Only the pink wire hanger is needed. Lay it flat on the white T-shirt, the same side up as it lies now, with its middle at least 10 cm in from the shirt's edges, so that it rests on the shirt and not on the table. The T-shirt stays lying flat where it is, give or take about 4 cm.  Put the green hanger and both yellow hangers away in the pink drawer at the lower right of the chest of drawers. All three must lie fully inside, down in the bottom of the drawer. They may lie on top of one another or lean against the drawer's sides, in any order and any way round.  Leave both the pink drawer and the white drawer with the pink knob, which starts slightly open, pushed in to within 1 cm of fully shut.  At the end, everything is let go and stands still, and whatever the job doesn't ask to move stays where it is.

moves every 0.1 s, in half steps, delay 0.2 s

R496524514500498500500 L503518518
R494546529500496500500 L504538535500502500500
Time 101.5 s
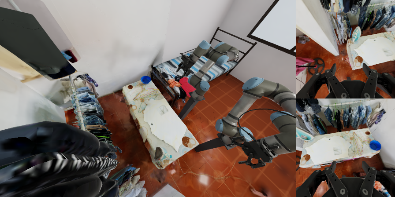C556 R574663432453587486470499595087 L624664264454588488471498596088

R489586552499490502500 L508570566498504499500
R486606564499488502500 L511588582499506497500
R483628577499486502500 L515604598499506497500
R482632578499486502500 L515606601
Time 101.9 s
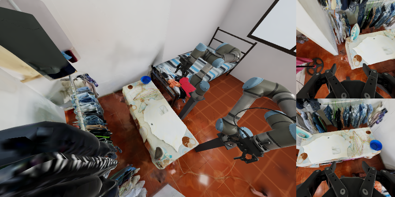C556 R572673438453587484466499594087 L625672272455588489473499596088

R483634581499486502500 L516608604498506499500
R483636581499486502500 L514608603499506497500
R483634581499486502500 L514610603499506497500
R483636581497486501500 L514610603501504498500
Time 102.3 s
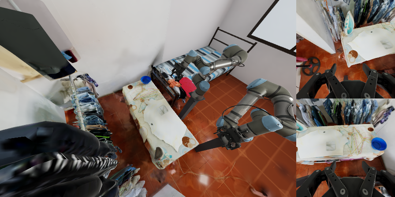C556 R569697452454586480458499591087 L627692290456589490476499597088

R482636578497486501500 L516610604501506498500
R483638577500486500500 L514608603501506498500
R482638571499484502500 L514610603499506497500
R482640571499486502500 L512612602499506497500
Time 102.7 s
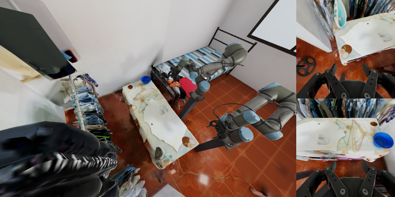C556 R566721467455586475450500587087 L630712309457590492480499598088

R481642568497486501500 L509614600499506497500
R481642566499486502500 L507616599499506497500
R479642560499486502500 L503620594
R479644557498486503500 L502622593500504500500
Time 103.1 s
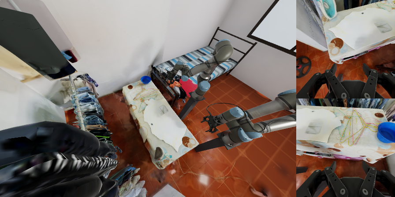C556 R562747480457585470443500582087 L632732328458590493483500599088

R478646555495488504500 L494626586
R478646555493490507500 L492628582
R477648552491492506500 L485634573499500502500
R478648547493492507500 L480634570
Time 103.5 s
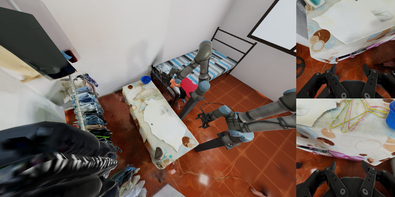C556 R559773490458583465436500577087 L632754344457590494485500599088

R475650544493490507500 L472636565498500503500
R478650540493490507500 L470634564
R476650539491490506500 L470636559498496511500
R475652536493492507500 L472636558497492517500
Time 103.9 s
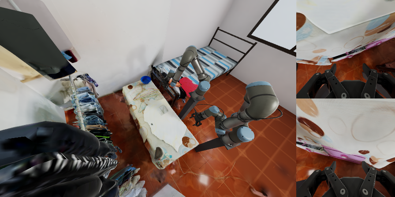C556 R554800499456580459432500573087 L628779357456590493485500599088

R475652534493492507500 L471640555494488525500
R477652533494490506500 L469640554494486525500
R477652533494490506500 L469640551494486525500
R477652533493490507500 L468638548494486525500
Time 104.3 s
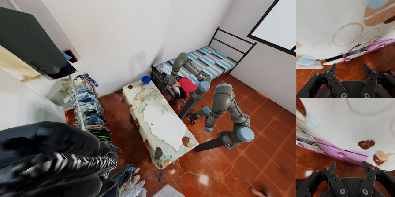C556 R550828506455576453428500569087 L622804367447584488480501598088

R473652533493492507500 L464638546494486525500
R473650533491490506500 L463638545494486525500
R464650532492492505500 L460638541498484515500
R458648530494492506500 L457640539499484506500
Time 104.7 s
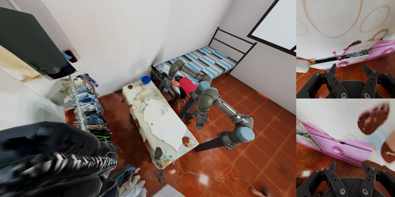C556 R545855512455571447424500565087 L616829376436574480471501596088

R441642527495496504500 L453640534500484500500
R432638526 L450640535500484500500
R420626523 L451632531500484500500
R417616520 L452624529500484500500
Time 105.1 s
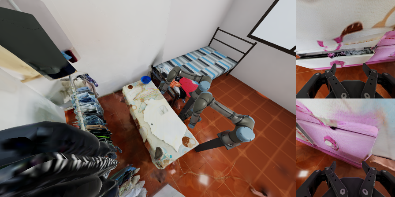C556 R536881518455568442421500562087 L608855383435571473462500592088

R432588515 L462596519500488500500
R452566510 L473572514500492500500
R477534502 L487536506
R491516499 L494516501
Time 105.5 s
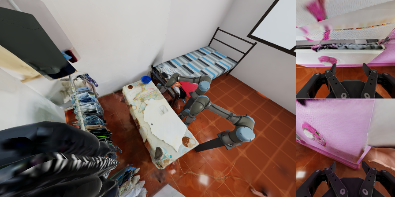C556 R522901522455568442421500562087 L600875388437571467454500589088

R502504497
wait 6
R485504491
R469510481
R460514473
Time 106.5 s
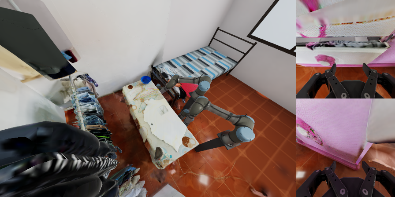C556 R520904522455568442421500562087 L598878388438571467453500588088

R462514474501498498500
R469510478
R476504483
R491500485
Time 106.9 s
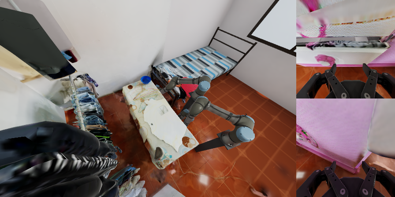C556 R513906517455568442421500561087 L598878388438571467453500588088

R501500484
R507500485
R501496491
R501494498
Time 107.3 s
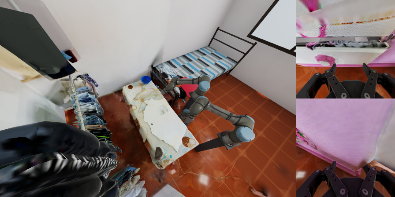C556 R512907514456568442421501561087 L598878388438571467453500588088

R503496502
R514496508
R521496511
R537496520
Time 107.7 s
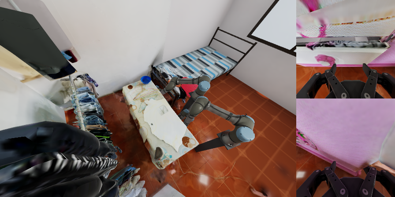C556 R513907514456569442421501561088 L598878388438571467453500588088

R548496525
R555498529
R555498529
R545498526
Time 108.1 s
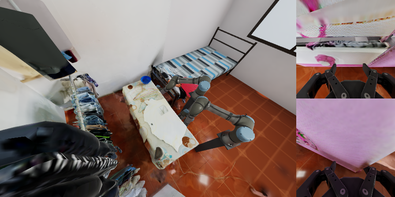C556 R520907517456569442421501561088 L598878388438571467453500588088

R540496522
R522496514
R510498506
hold
